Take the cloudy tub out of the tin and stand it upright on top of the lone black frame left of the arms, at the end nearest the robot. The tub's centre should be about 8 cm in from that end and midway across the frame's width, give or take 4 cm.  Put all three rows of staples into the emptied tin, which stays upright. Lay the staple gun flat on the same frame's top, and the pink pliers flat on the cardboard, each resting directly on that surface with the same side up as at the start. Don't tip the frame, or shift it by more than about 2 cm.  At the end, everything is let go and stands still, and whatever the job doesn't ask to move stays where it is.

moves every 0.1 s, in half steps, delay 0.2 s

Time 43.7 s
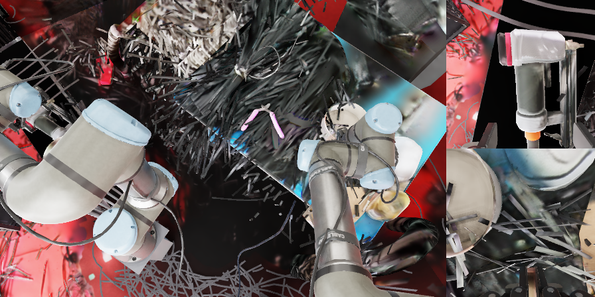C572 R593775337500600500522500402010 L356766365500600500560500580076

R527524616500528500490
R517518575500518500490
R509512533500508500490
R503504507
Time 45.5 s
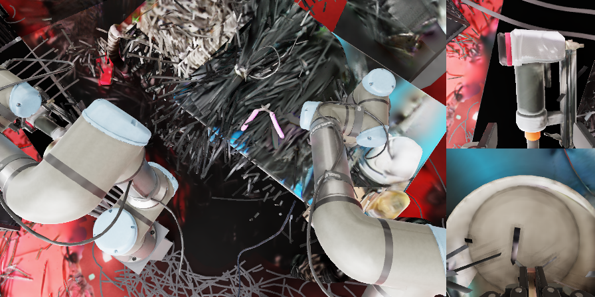C572 R599789364500600500499500400011 L356766365500600500560500580076

R499536498
R499526498
R499518498
R500514500
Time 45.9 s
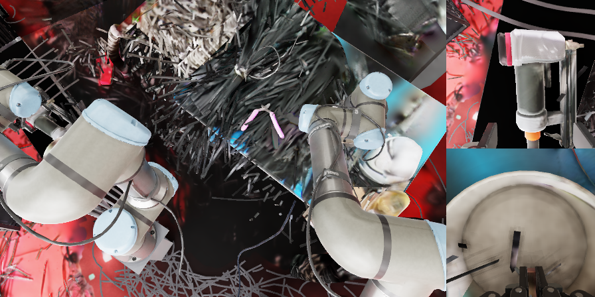C572 R599794364500600500499500400011 L356766365500600500560500580076

R500514500
R500512500
R500508500500500500514
R500506500500500500510
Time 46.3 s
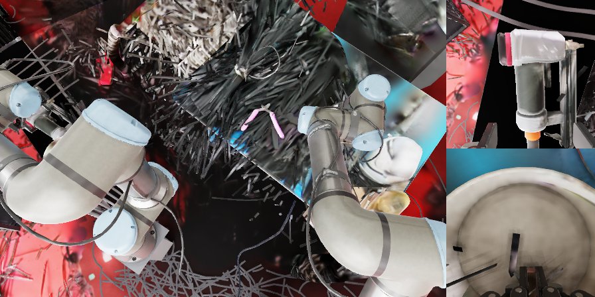C572 R599796364500600500499500400011 L356766365500600500560500580076

R500504500498500501510
hold
hold
hold
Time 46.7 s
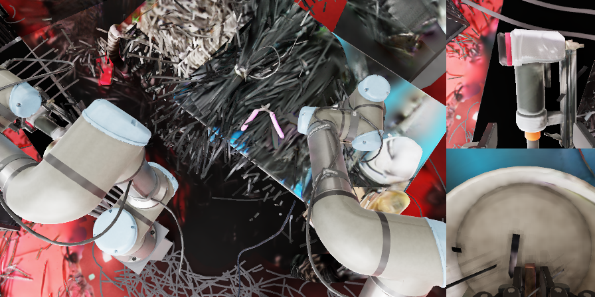C572 R599797364500600500499500400021 L356766365500600500560500580076

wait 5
R500486500
R500472500
R499432496
R497400493
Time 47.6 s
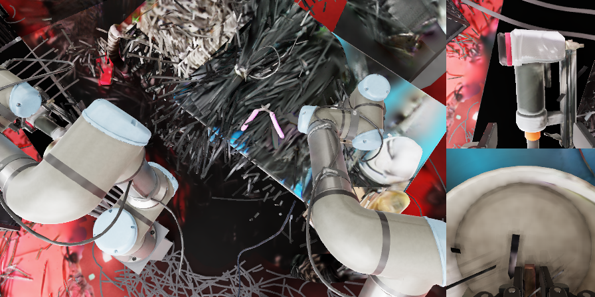C572 R599796364499600499499499400020 L356766365500600500560500580076

R490392465502512499509
R484406438502524499509
R486446448502520499509
R493474477500508500500
